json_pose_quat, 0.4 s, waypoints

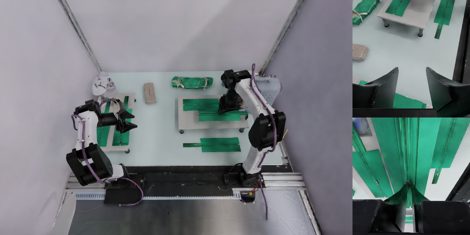R 320 -201 172, -1 -6 -100, -100 0 1, 8. L 247 246 212, 33 -88 -35, -94 -35 1, 54. Camera -183 19 958, 51 2 -86, 0 -100 -2
{"right": {"position": [0.320, -0.201, 0.172], "rotation": [0.027, 0.707, -0.707, 0.019], "gripper": 0.008}, "left": {"position": [0.247, 0.246, 0.212], "rotation": [0.327, 0.677, -0.464, 0.468], "gripper": 0.054}}

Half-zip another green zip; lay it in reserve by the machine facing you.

{"right": {"position": [0.323, -0.178, 0.147], "rotation": [0.026, 0.710, -0.703, 0.018], "gripper": 0.001}, "left": {"position": [0.247, 0.246, 0.213], "rotation": [0.326, 0.677, -0.466, 0.466]}}
